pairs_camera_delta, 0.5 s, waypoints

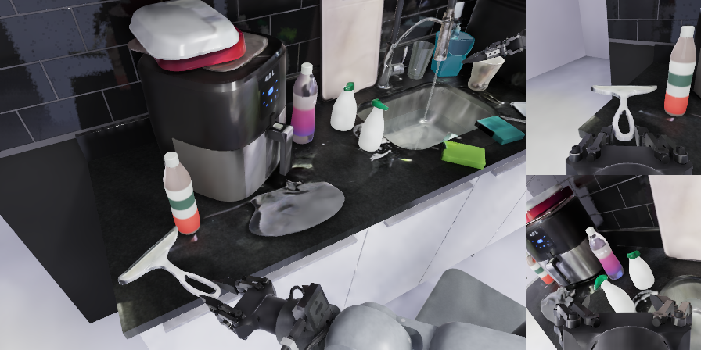R 530 -295 894, -88 28 39, 32 -27 91, 88. L -90 196 586, -76 -4 64, 55 -56 62, 32. Camera 842, -2 -73 -68

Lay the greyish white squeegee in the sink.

R: position x=-9 y=+3 z=-8 rotation rx=+10.2 ry=+3.6 rz=-9.1 grip=+1 | L: position x=+93 y=-44 z=+8 rotation rx=+2.9 ry=-5.1 rz=+0.1 grip=-32
